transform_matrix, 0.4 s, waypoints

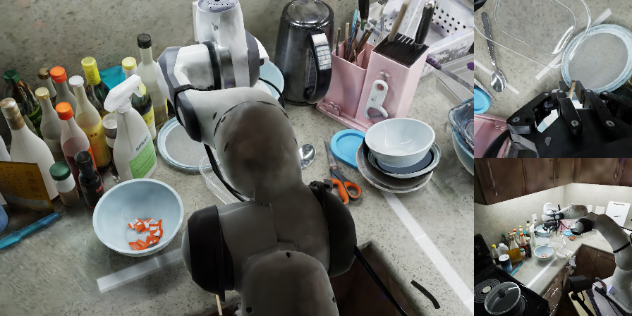R 790 232 117, 12 -3 -99, 17 98 -1, 23. Camera -60 75 1017, 63 10 -77, 16 -99 0
matrix: -0.977 0.174 0.124 0.790 0.171 0.985 -0.032 0.232 -0.127 -0.010 -0.992 0.117; gripper: 0.023

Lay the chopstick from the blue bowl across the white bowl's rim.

matrix: -0.973 0.174 0.153 0.797 0.171 0.985 -0.031 0.235 -0.156 -0.004 -0.988 0.116; gripper: 0.024
